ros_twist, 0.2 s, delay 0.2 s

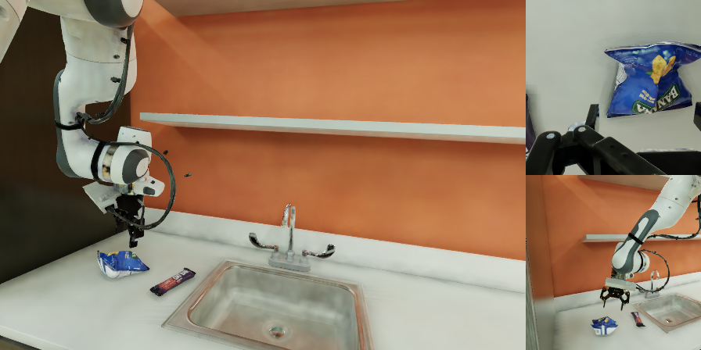R 527 245 121, 8 20 -98, 36 91 22, 88. Camera -76 -352 454, 95 28 -15, 29 -96 5

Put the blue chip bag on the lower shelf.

twist: {linear: {x: 0.014, y: 0.028, z: -0.098}, angular: {x: 0.54, y: -0.24, z: -0.23}}
gripper: {position: 0.088}
